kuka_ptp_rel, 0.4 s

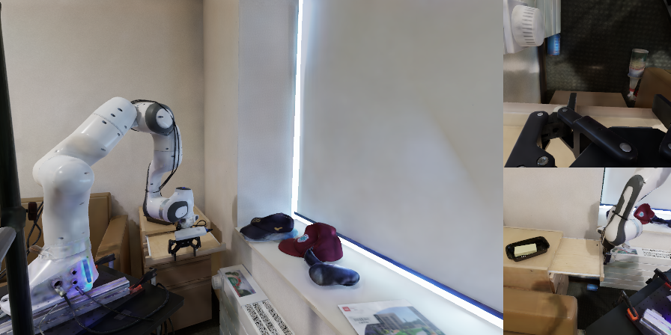R joints -11 42 5 -135 -10 180 -55, 471 -25 -54, 5 4 -100, -81 58 -1, 86. Camera -377 -814 531, 88 45 -13, 46 -89 1

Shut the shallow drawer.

PTP_REL {A1 5.50, A2 3.51, A3 2.46, A4 7.37, A5 1.21, A6 -1.47, A7 5.58}
GRIP(86.0)
